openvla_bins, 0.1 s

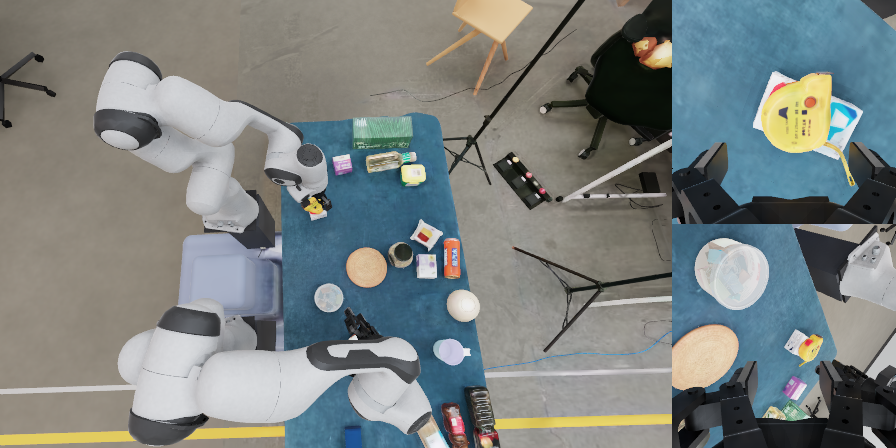R 55 268 955, -37 -46 81, -65 -49 -58, 46. L -68 -93 1204, 1 29 96, -63 -74 23, 85. Camera 1258, 0 -29 -96

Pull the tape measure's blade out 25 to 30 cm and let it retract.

128 128 128 128 128 128 138 128 130 135 128 128 128 255
